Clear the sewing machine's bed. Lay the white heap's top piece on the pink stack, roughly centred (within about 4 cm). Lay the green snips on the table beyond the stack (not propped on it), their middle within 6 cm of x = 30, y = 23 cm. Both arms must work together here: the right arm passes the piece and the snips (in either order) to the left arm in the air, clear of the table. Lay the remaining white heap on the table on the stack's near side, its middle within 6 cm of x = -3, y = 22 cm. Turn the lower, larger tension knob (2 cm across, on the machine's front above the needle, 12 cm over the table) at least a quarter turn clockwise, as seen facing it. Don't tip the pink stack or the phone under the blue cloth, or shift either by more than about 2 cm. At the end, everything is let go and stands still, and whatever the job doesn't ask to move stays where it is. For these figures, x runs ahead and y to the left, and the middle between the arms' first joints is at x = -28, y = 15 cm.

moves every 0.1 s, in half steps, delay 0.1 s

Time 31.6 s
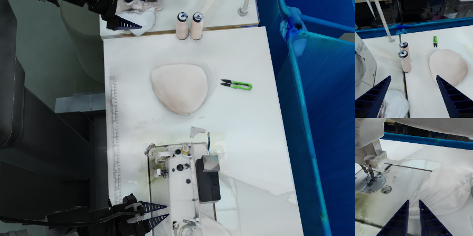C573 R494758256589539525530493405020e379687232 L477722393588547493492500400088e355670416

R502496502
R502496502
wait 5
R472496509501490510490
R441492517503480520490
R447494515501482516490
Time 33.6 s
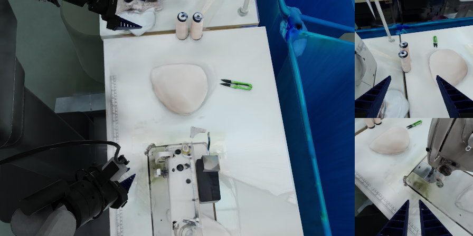C573 R471736282550571551571500430020e412649198 L477722393588547493492500400088e355670416

R504482546500486500490
R503480558498480500490
R506472572500476498490
R505480548500486498490
R504482546498486500490
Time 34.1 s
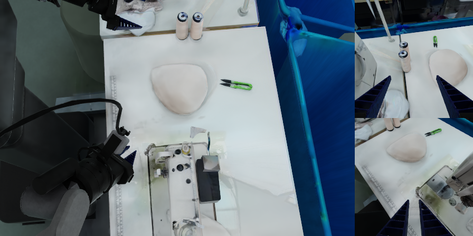C573 R472731296541571557582500442020e423653201 L477722393588547493492500400088e355670416

R499480560498480502490
R504472572500478498490
R506482546500486498490
R504484544498486498490
R499482556494480500490
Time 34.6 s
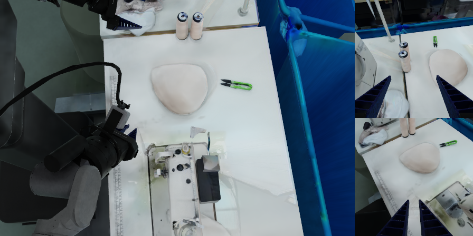C573 R471727310531572562589500455020e435658207 L477722393588547493492500400088e355670416

R498474572496478500490
R504484546496486498490
R502486544494486498490
R497484556492480500490
R496474570492478500490
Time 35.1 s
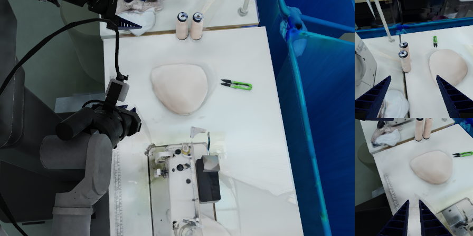C573 R470722324520576562595499470020e448662218 L477722393588547493492500400088e355670416

R500484544494486500490e539512550
R498484546494486498490e535508554
R497482558492482500490
R494476572492478500490
R500486542494486498490
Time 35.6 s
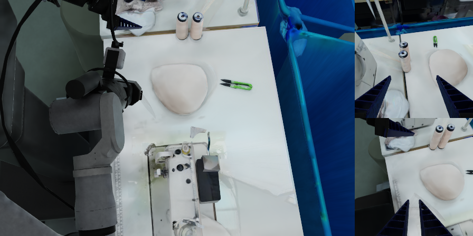C573 R468718339509580559599499486020e461663235 L477722393588547493492500400088e355670416

R498486544494486498490
R493486556490482499490
R494476570492478500490
R500486542494486498490
R502506536492480498490
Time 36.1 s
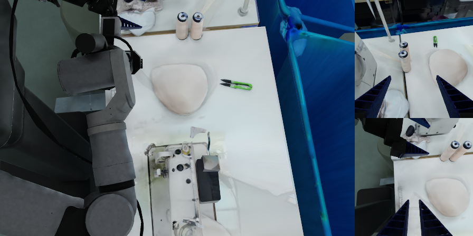C573 R466713353500583555600498502020e469660253 L477722393588547493492500400088e355670416

R496524544488468499490
R498542532488466499490
R500558508488468499490
R495562480492482500490
R488554465
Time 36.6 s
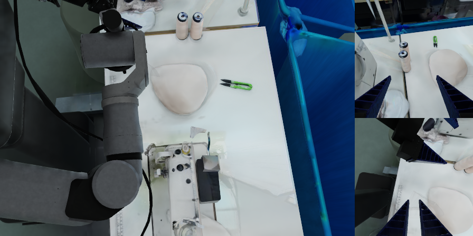C573 R464723358487588546596499529020e470659264 L477722393588547493492500400088e355670416

R482554457e480538459
R480550457e476538457
R478550453
R480548453
R478550453
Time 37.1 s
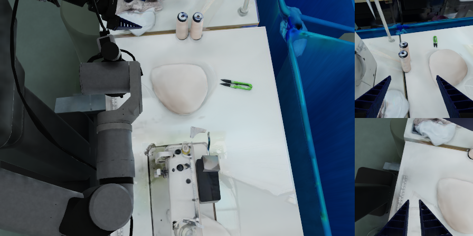C573 R460736348487588545596499530020e465667254 L477722393588547493492500400088e355670416

R480552455
R480548457
R482550459
R482554459
R482558457
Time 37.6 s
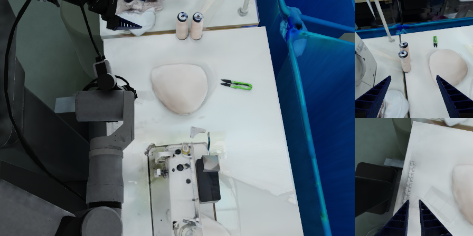C573 R456749337487588546595499530020e459672244 L477722393588547493492500400088e355670416

R484558457
R484558457
R484558457
R489536473498502502534
R497514490498502502534
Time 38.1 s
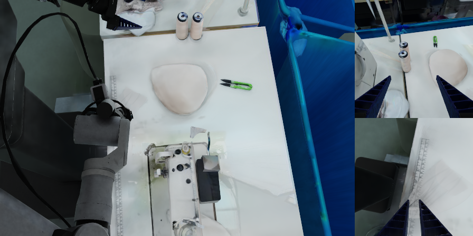C573 R452762327487588545595499530023e453675237 L477722393588547493492500400088e355670416

R500502498500500500526
R500500500500498500507
hold
Re494506500
Re494506500
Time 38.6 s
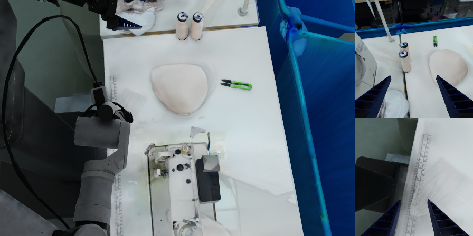C573 R451763326486588545596500530052e452675236 L477722393588547493492500400088e355670416

R500464500500500500496
R502428498
R507430518502510498495
R508450536500522498500
R505472550500528498500
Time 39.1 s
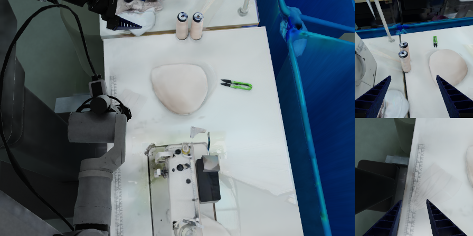C573 R452753328489589545597500523048e454674236 L477722393588547493492500400088e355670416

R509486559500532498500
R505496554500530500500
R506498546500526500500
R506500536500520502500
R503500520500510502500
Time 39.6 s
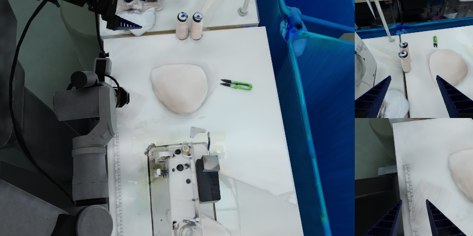C573 R454750341502589546600500497047e453681247 L477722393588547493492500400088e355670416

R505500514500510500500
R505498516498512500500
R503498518500510500500
R505498514500510500500
R503500510498510500500
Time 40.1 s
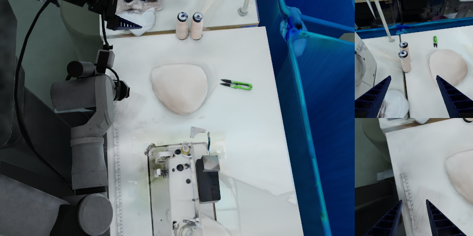C573 R454749346506589546599500487047e452683252 L477722393588547493492500400088e355670416

R501500512500508500500
R501500512500508500500
R503500510498506500500
R502500504
Re492508500
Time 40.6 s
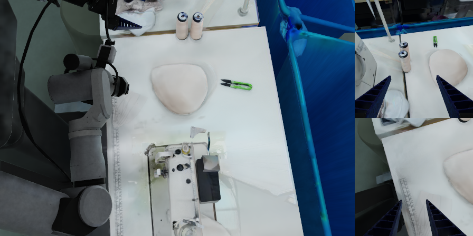C573 R455750349509589545598500481047e451685256 L477722393588547493492500400088e355670416

hold
hold
hold
hold
hold
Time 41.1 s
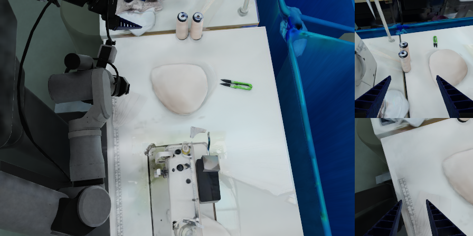C573 R455749349509589545598499481047e450685256 L477722393588547493492500400088e355670416

hold
hold
R497506472
R497514442500498500500
R497512450
R494510456
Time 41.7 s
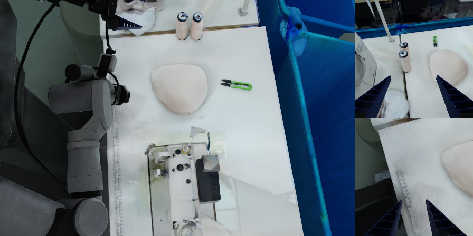C573 R455751342509589544598499481047e448685249 L477722393588547493492500400088e355670416

R493510452502496500500
R495514448
R495506474
R497504480
R497504476500498502500
